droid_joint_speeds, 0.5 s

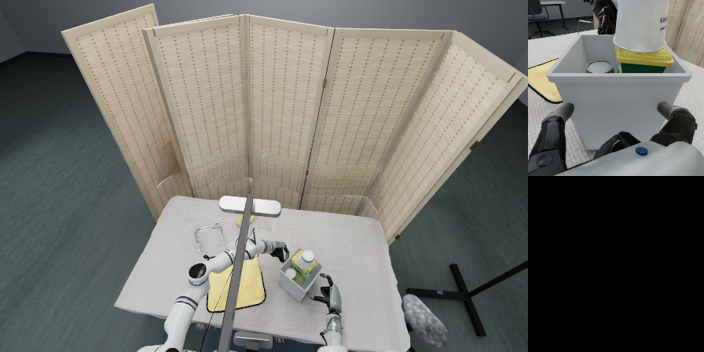R joints 3 -91 11 -104 -65 78 8, 355 -258 148, 58 74 -34, 79 -61 0, 96, tips 15 66 146, 11 155 153, -3 82 90, -22 83 86, -36 84 75. L joints -89 -107 -62 -37 -85 40 135, 451 -128 150, -56 -63 -54, 82 -32 -48, 0, tips -8 99 108, 10 104 139, 17 78 86, 32 81 77, 49 80 70. Camera -59 -43 1279, 69 4 -72, 7 -100 1

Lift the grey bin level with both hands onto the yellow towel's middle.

[0.02, 0.08, 0.03, -0.19, 0.03, 0.03, -0.11, 0.11, 0.000, 0.000, 0.000, 0.000, 0.000, 0.000, 0.000, 0.000, 0.000, 0.000, 0.000, 0.000, 0.000, 0.000, 0.000, 0.01, 0.11, 0.00, -0.16, 0.04, 0.07, -0.14, 1.00, -0.001, 0.001, -0.004, 0.000, 0.002, 0.001, 0.000, 0.000, 0.000, 0.000, 0.000, 0.000, 0.000, 0.000, 0.000]
